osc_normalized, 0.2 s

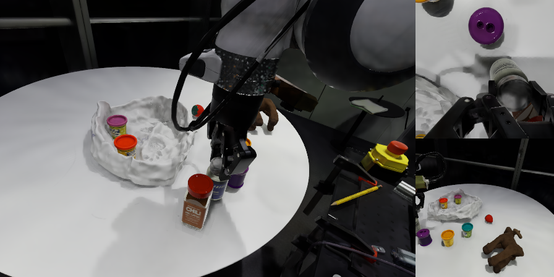R 409 216 96, 0 -2 -100, -86 50 -1, 40. Camera 278 477 366, 45 -68 -58, -77 -63 14

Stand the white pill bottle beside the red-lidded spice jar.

[-0.021, -0.013, -0.021, 0.000, 0.000, 0.000, 1.00]
